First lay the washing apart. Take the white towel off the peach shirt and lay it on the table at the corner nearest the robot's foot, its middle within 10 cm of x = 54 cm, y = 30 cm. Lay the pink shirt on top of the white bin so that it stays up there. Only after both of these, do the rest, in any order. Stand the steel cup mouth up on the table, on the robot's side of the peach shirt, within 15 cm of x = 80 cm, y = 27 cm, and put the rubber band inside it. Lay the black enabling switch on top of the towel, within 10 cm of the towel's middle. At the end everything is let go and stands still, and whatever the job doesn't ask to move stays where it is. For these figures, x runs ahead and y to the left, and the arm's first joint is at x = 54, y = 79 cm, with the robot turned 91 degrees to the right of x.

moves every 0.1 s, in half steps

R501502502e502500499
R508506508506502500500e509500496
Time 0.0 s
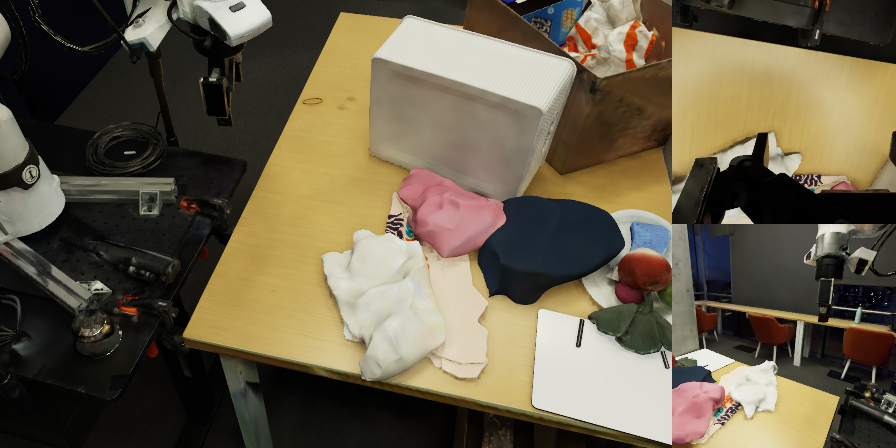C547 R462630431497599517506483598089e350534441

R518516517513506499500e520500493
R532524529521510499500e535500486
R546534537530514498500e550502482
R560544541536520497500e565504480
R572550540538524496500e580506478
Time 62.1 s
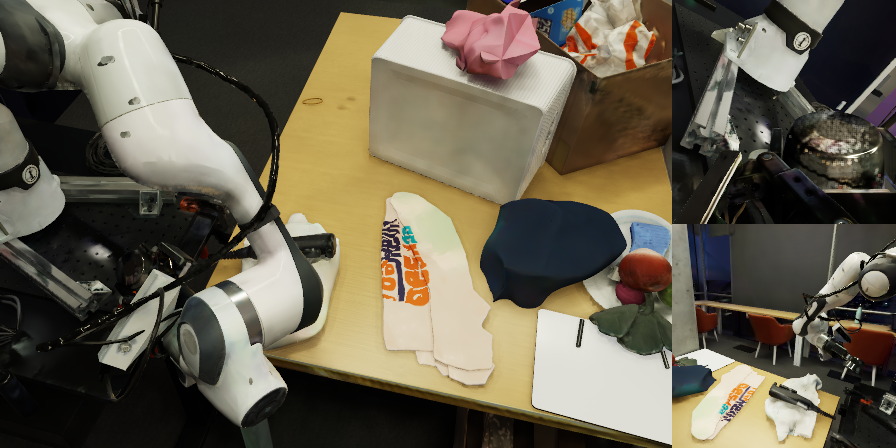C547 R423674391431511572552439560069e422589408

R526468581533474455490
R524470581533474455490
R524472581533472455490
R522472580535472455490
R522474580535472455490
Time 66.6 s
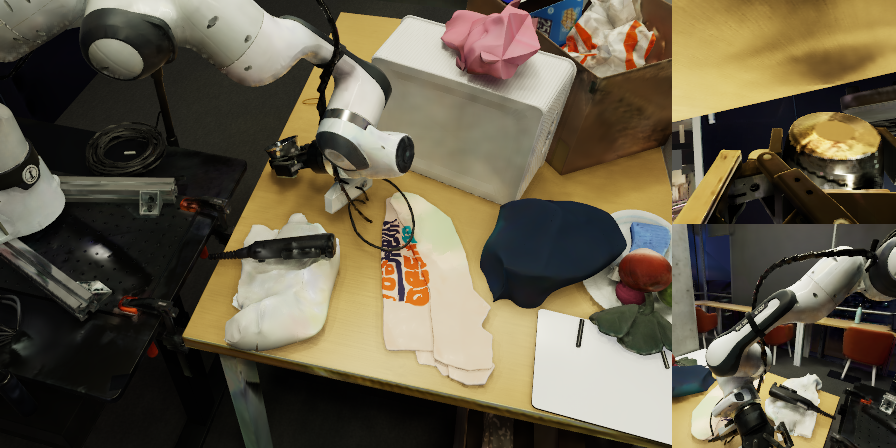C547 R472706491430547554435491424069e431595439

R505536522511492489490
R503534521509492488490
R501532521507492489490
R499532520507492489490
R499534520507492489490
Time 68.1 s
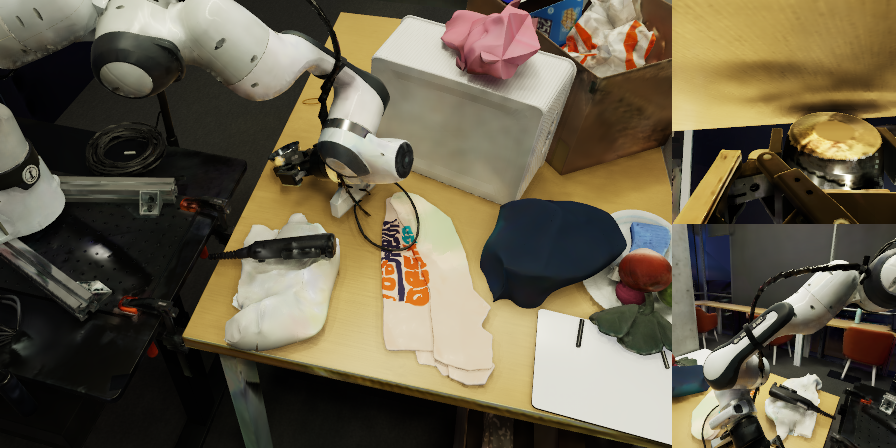C547 R473713495431549554438500421069e432601439

R494500498
R494500498
R496500499
R496500499500500500519
R496500499500500500519
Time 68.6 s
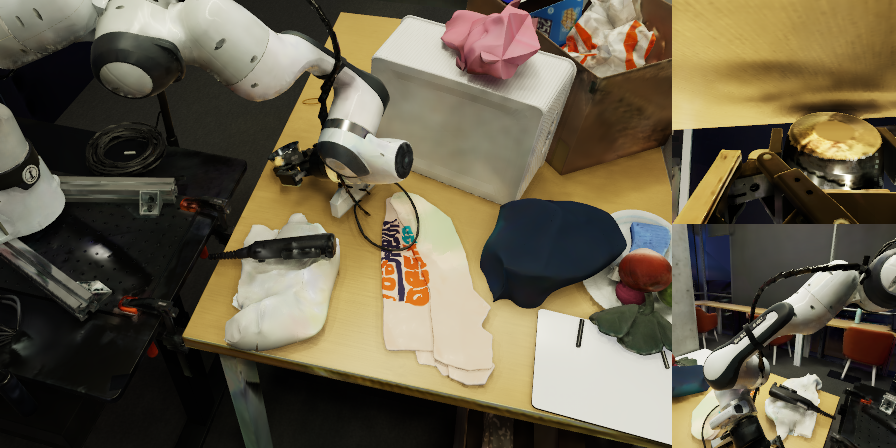C547 R473713495431548554439500421073e432601438

R496500499500500500519
R498498499500500500512
R501494498
R502494499
R502494499
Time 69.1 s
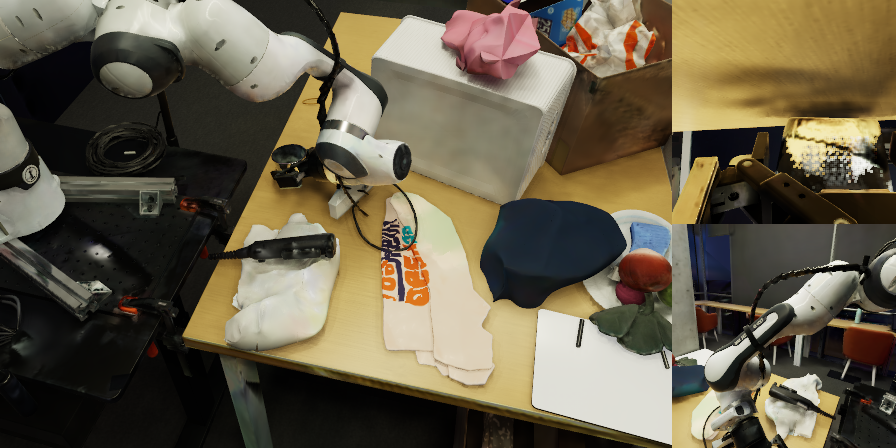C547 R473714495431548554439500421089e432601438

R502494499
R502494499
R500496500
hold
hold
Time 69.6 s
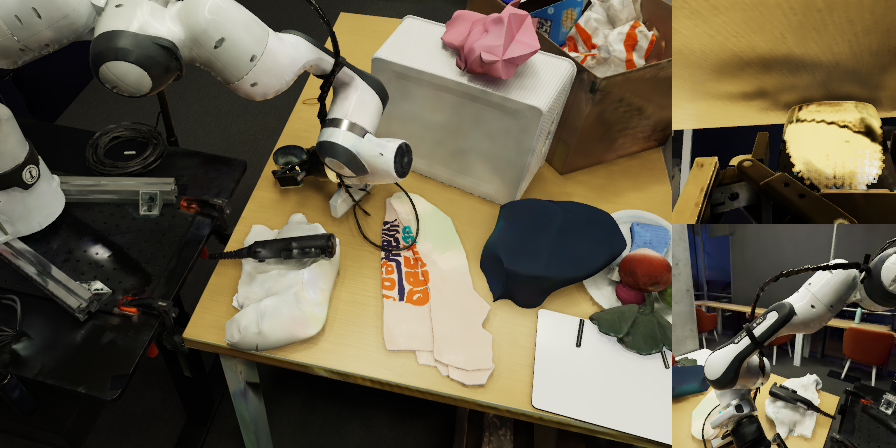C547 R473713495431549554439501421089e432601438

R514488487
R531476475
R545462464
R555454457
R547432465
R533414476
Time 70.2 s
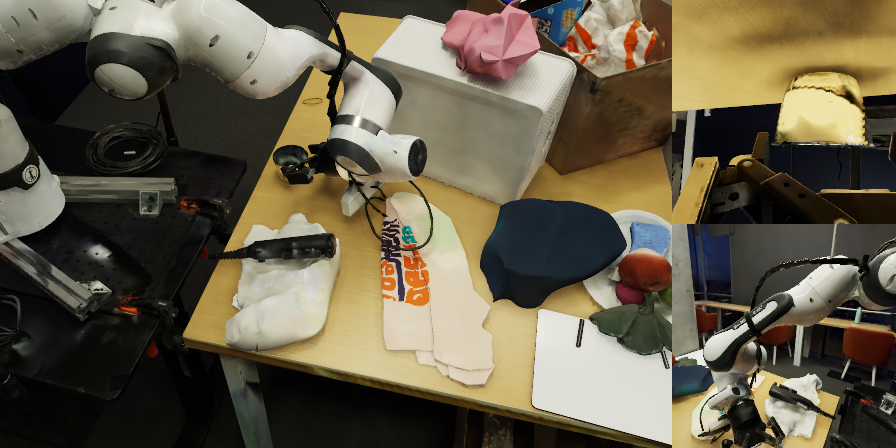C547 R480705489432548555438503421089e432599436

R507404498490502499500
R483398516486504496500
R452422539478508488475
R432450554474512481475
R429474549476512481479
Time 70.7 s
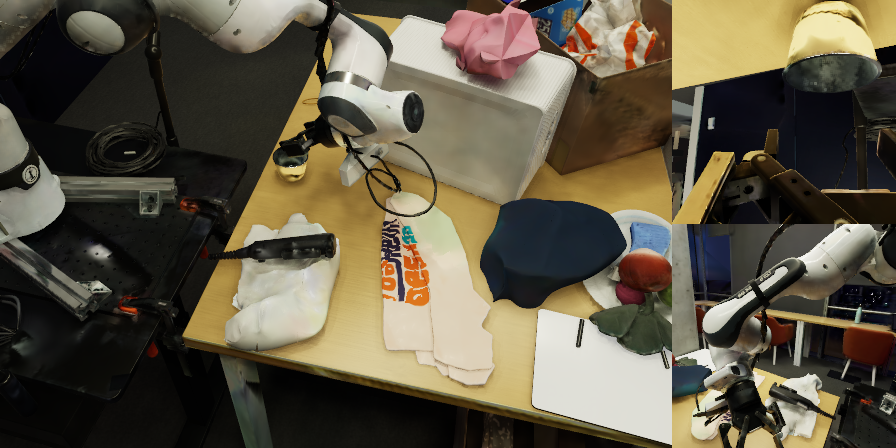C547 R478691493437558552437502422070e426582438

R419488549472514480489
R422496545473516478500
R429498543475516479500
R448494532481514485500
R458492526483514485500
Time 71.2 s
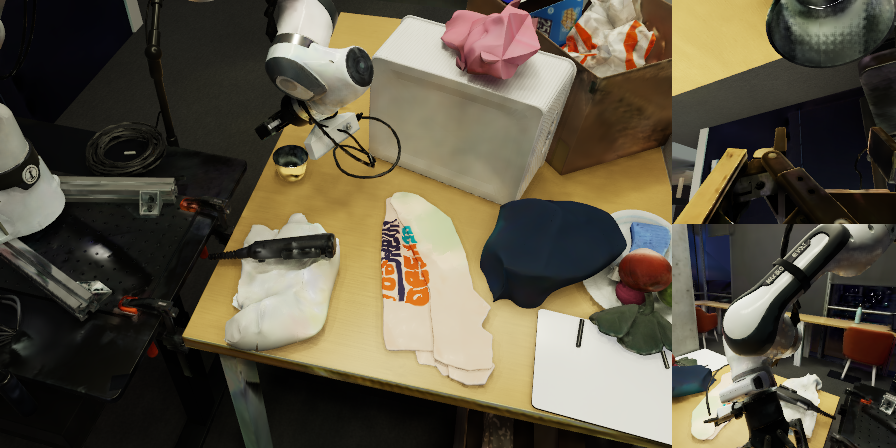C547 R465692501448572546434500425064e415564444

R471492525485514488500
R476494527487514488500
R480492528489512489500
R487492527490510491500
R491492527492510492500
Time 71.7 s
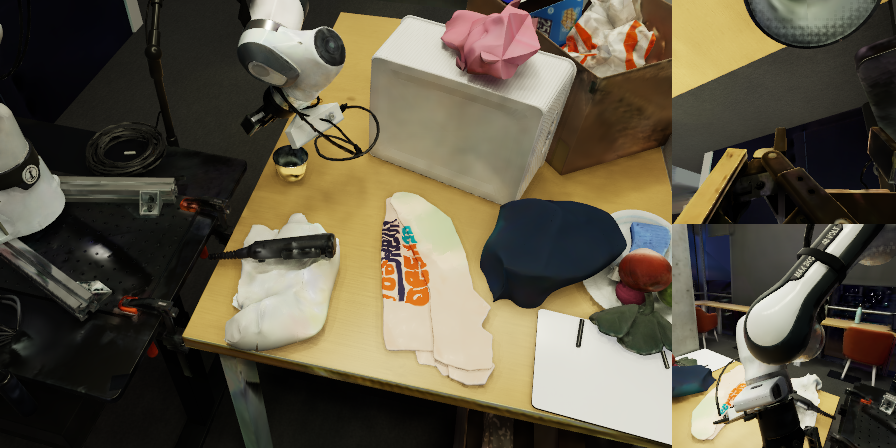C547 R459692503454578542432500427064e409557447

R495492528494510492500
R495492528493512494500
R495490528493512494500
R500490525495510495500
R506488522497508497500
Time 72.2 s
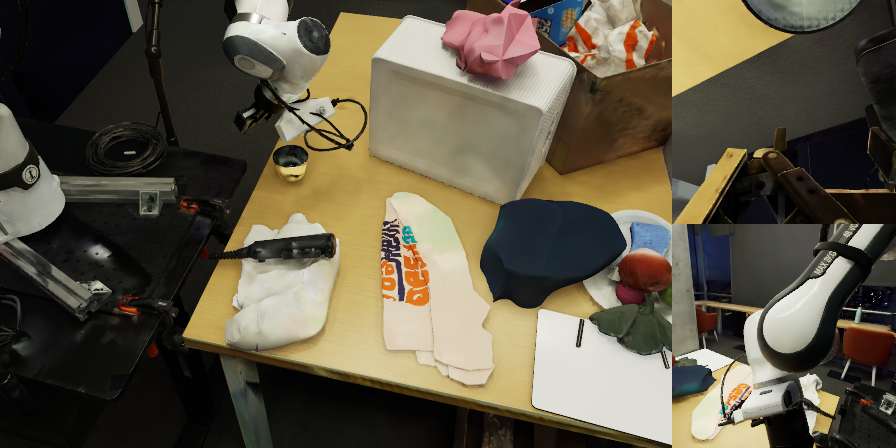C547 R456693505458582540431500428064e405554448

R511488520499508498500
R514490518500508500500
R514492518500508500500
R514492518500508500500
R514492518500506500500
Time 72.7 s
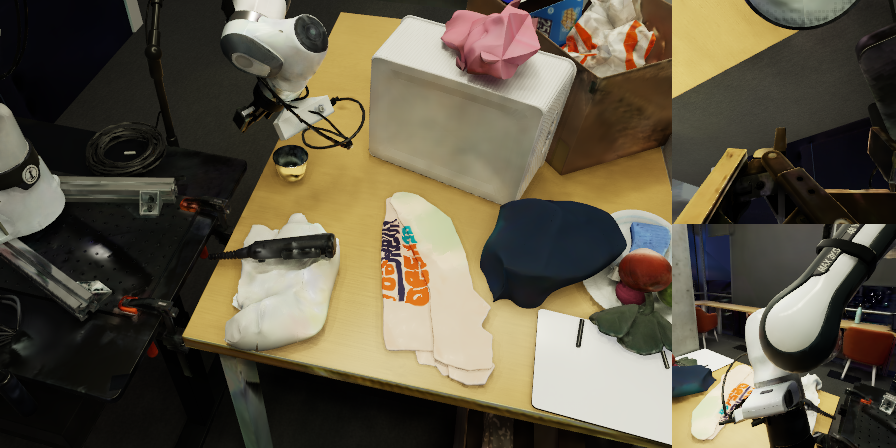C547 R457692506459582540429500429064e405553449

R511494513
R510496511
R507498506
R506500502
hold
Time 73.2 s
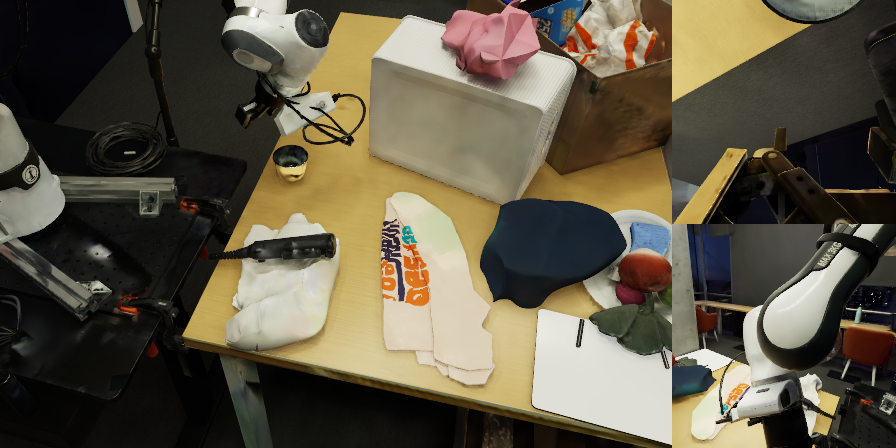C547 R458691507460582541428500430064e404553449

hold
hold
hold
hold
hold
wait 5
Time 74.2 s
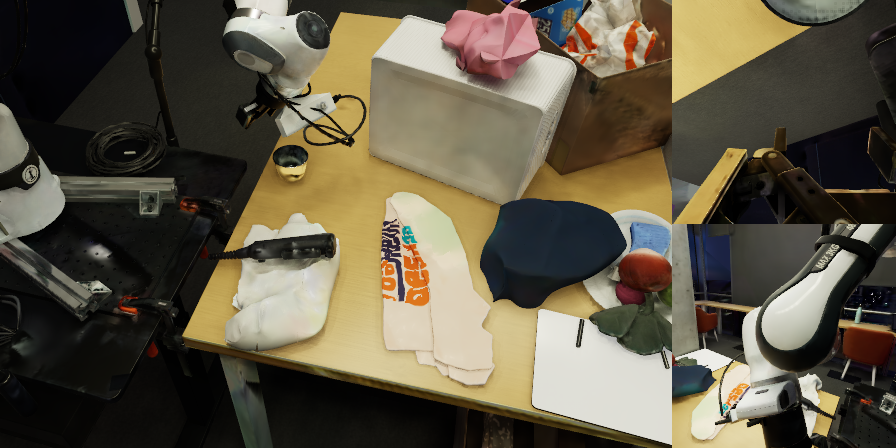C547 R458692507460582541428500430064e405553449

hold
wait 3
R498502499e500500500
R494506500498496499500e502502501
R489512501496490499500e506506502
R484520504492484500500e512510503
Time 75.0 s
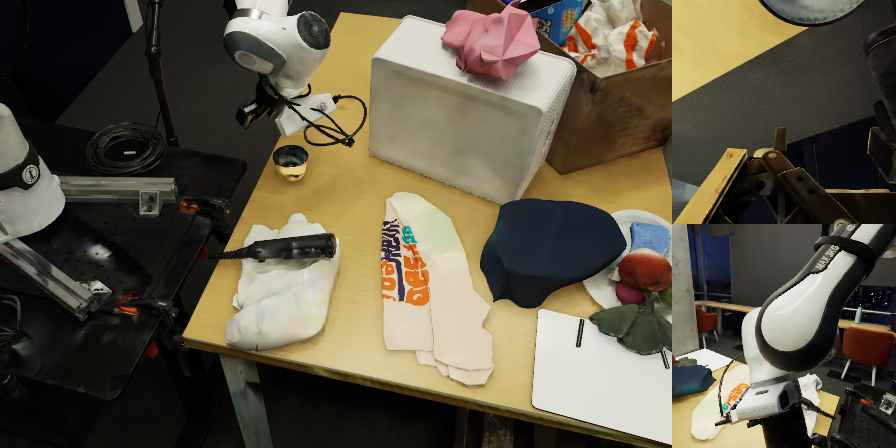C547 R458692507459582540429499430064e405554449

R481526507488478499500e517516505
R480532511485474500500e523522506
R480538513484472498500e527526507
R482542514482468497500e531532506
R485544517481466495500e533536507
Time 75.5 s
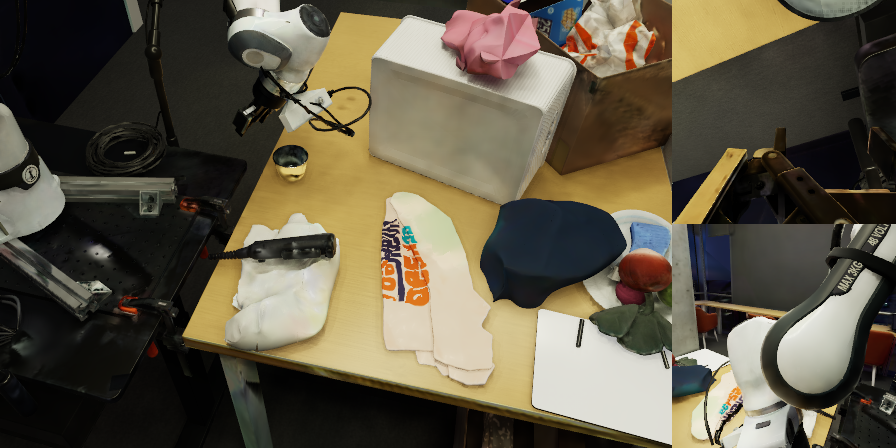C547 R453698508454586523444493417064e409557451

R490546520481464493500e537540508
R498548524482462489500e540544506
R502548530483460487500e540548506
R509548536484458483500e542550507
R517546544487458480500e542554507
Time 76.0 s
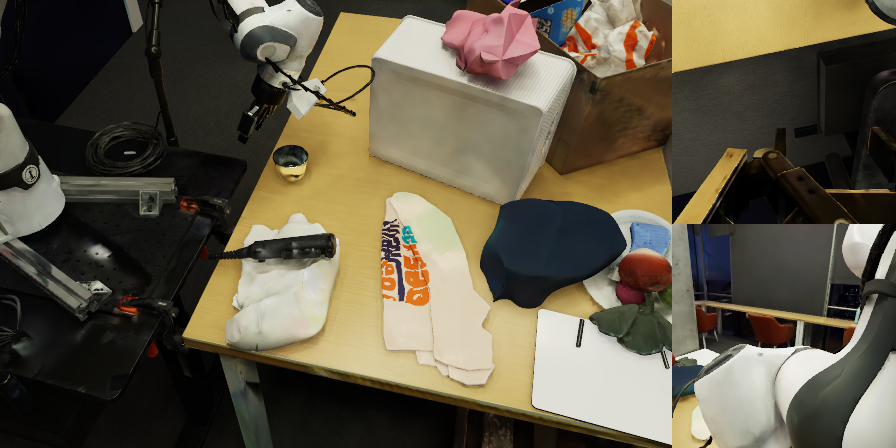C547 R452707511458591499468485406064e415564452

R524542552488460476500e540556506
R530538560493462473500e540556506
R537534570495462472500e538558506
R544530578498464468500e536560505
R547526587502466468500e536562505
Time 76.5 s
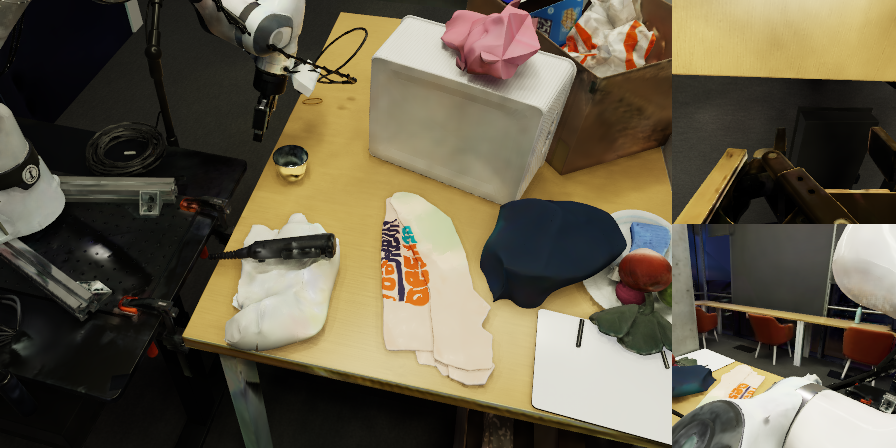C547 R458713520478596484492482402064e421573454

R549520596505470466500e534562505
R552514601509474465500e532562502
R553506605512476464500e529560501
R554500608516478465500e526558503
R552494609517482465500e524556502
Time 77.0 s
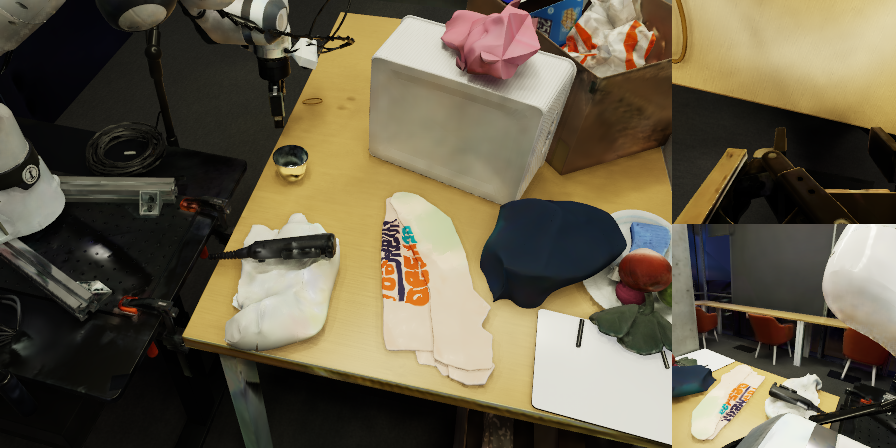C547 R469714536506599486507486401064e426583455

R548488608519484466500e522554502
R545482605519486468500e518552501
R540480600520488470500e516548502
R536478592521492475500e514544502
R531476585520494478500e512540501
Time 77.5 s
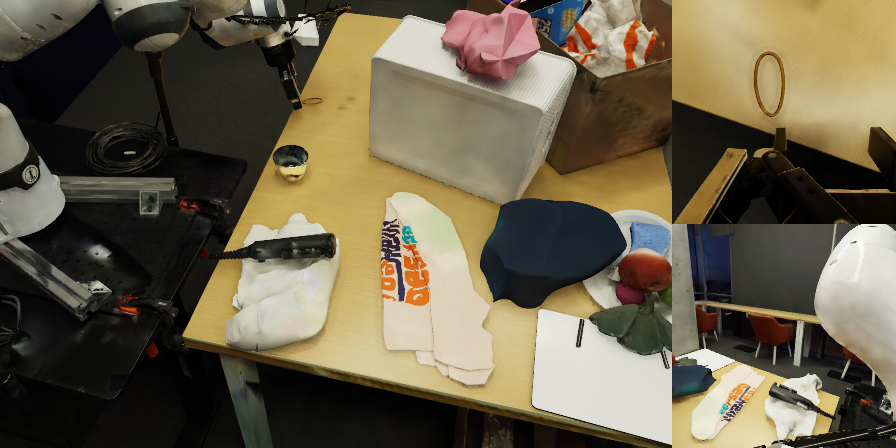C547 R479710552527596496514492401064e429590455

R526478575520494480500e510534501
R518480565517496484500e508530502
R508484554514496487500e506524502
R501488544512498493500e504518501
R493492533509498496500e502510501
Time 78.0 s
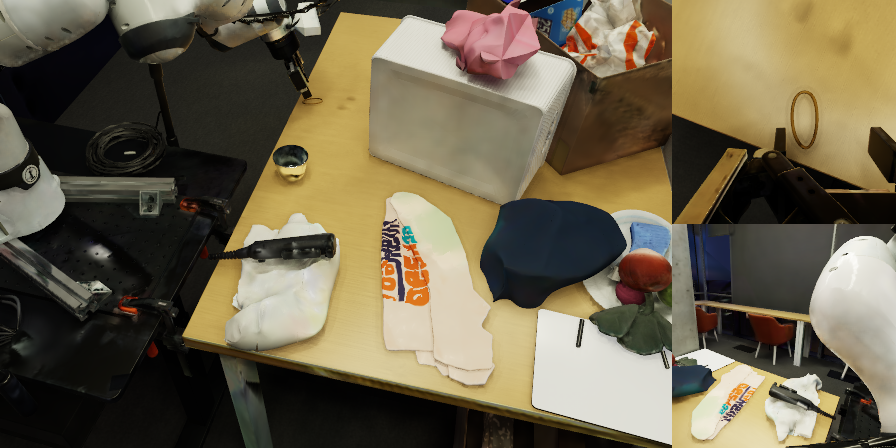C547 R485708559536593503516497401064e430594455

R489494526507500498500
R486496523506500500500
R486496521506500500500
R486496521
R486496521
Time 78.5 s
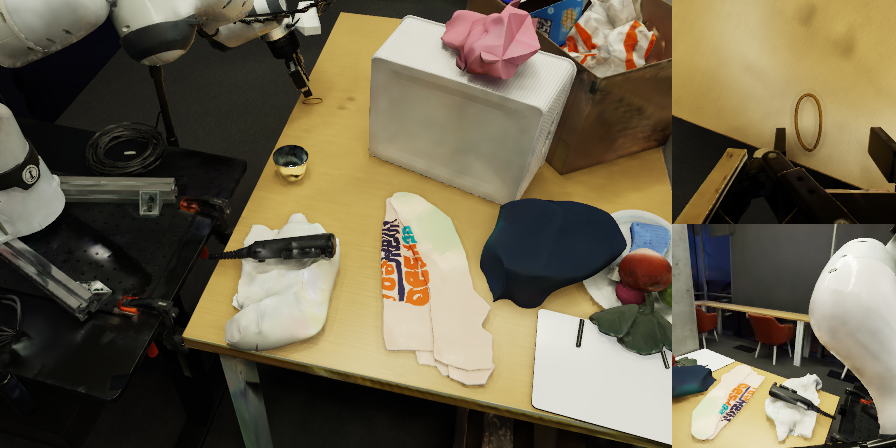C547 R485707560537593504515498401064e430595455

R487496519
R488498513
R492500506
R495500503
R496500501
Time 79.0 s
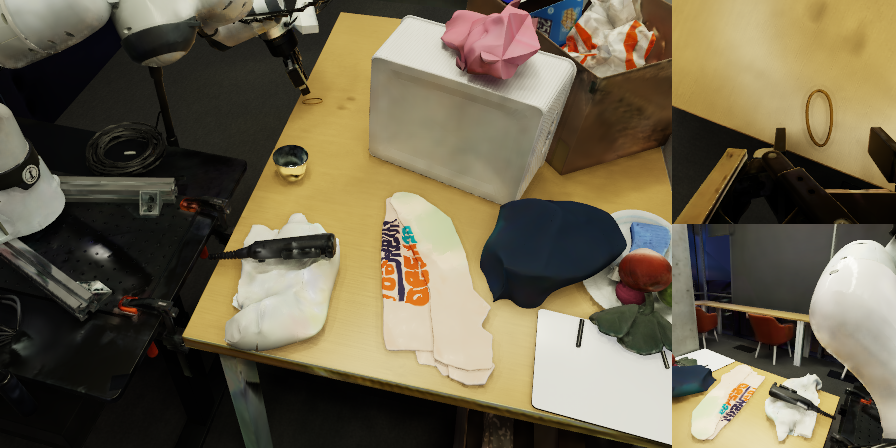C547 R483707562537593506515500401064e430596456

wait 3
R501498496
R503498497
R503498497
R503498497
R503498497
R503498497
R503496497
R502496499
R501496498
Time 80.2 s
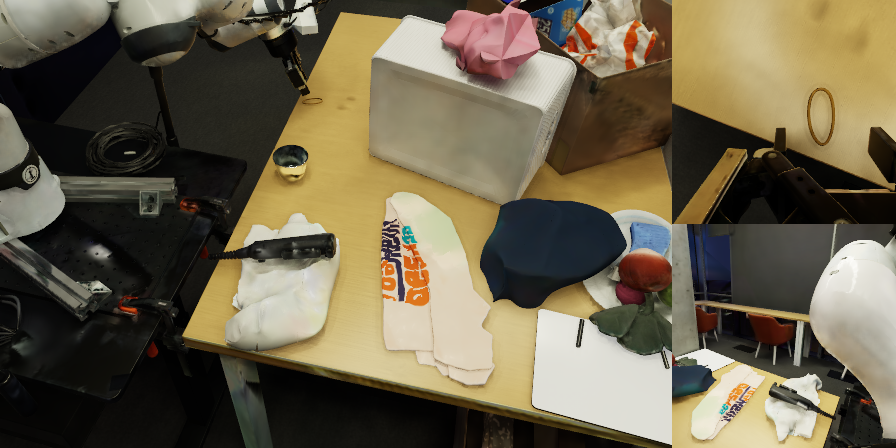C547 R483707562537593506516500401064e430596456

hold
hold
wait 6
R516516500
R529528501
R532530502
